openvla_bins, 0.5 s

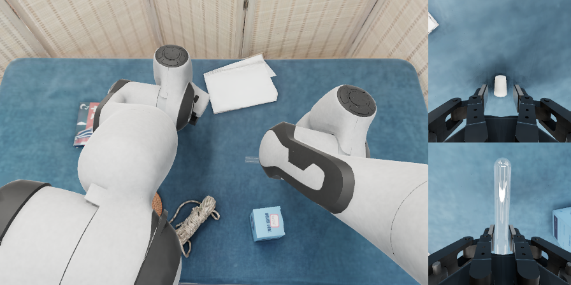R 183 49 810, -16 37 92, -9 92 -38, 19. L -113 -66 947, -8 35 93, -39 85 -35, 36. Camera 877, -1 -38 -92

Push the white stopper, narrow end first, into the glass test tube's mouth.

128 128 128 128 128 128 0 122 127 133 107 171 109 109
